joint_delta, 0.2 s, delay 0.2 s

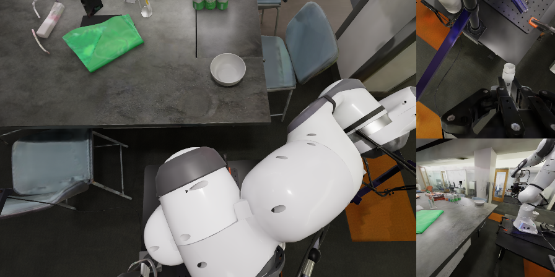R joints -41 -16 -28 -132 -10 102 -10, 115 -379 207, -14 24 -96, 82 57 2, 15. Camera -14 -14 903, 31 -2 -95, -6 -100 0

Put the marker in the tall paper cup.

R458522462553512431571485
